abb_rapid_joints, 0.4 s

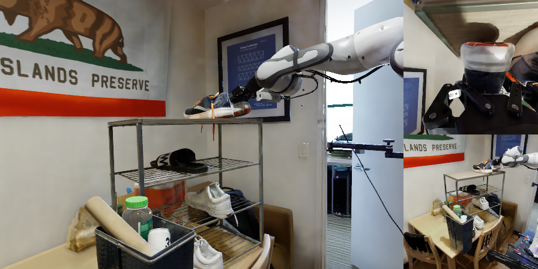R joints -1 -8 -21 -107 10 163 -14, 658 -273 716, 86 -26 -44, 30 95 2, 76. Camera 138 710 606, 60 -80 -4, -80 -60 -2
MoveAbsJ [-0.8,-7.7,-20.6,-107.0,10.0,163.4,-13.7], vmax, fine, tool0;
g_MoveTo 76.1;

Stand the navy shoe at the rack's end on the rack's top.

MoveAbsJ [-0.6,-9.1,-21.0,-109.3,10.1,162.5,-15.9], vmax, fine, tool0;
g_MoveTo 36.9;
